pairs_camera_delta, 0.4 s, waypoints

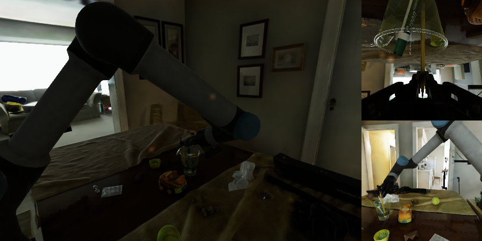R 16 105 828, -68 27 68, -65 21 -73, 7. Camera 477, -2 -96 -26

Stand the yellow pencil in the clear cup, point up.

position x=+2 y=+10 z=+1 rotation rx=-0.5 ry=+0.2 rz=-0.5 grip=-7
